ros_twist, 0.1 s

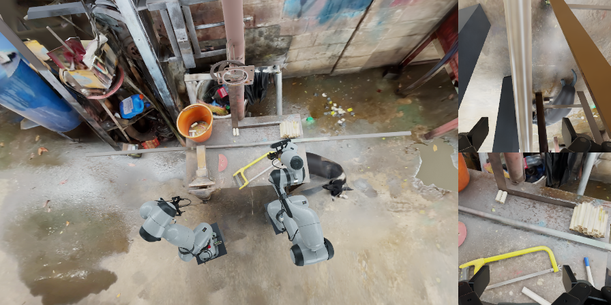R 344 -369 404, 47 -2 -88, -2 -100 1, 90. L 287 383 -19, -8 -62 -78, 97 -23 8, 89. Camera 4 -6 1889, 29 -5 -96, -34 -94 -6

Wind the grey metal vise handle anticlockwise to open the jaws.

right_twist: {linear: {x: 0.000, y: 0.000, z: 0.000}, angular: {x: 0.00, y: 0.00, z: 0.00}}
right_gripper: {position: 0.090}
left_twist: {linear: {x: -0.003, y: -0.004, z: 0.000}, angular: {x: 0.00, y: 0.00, z: 0.00}}
left_gripper: {position: 0.090}
